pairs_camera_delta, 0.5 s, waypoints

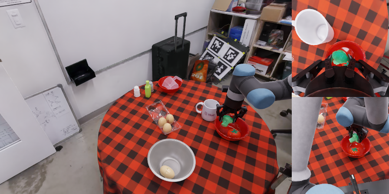R 413 114 897, 5 77 63, 98 7 -16, 51. Camera 748, -5 -78 -63

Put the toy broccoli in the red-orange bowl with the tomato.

position x=+1 y=+24 z=+18 rotation rx=-0.3 ry=+0.0 rz=+0.0 grip=-40
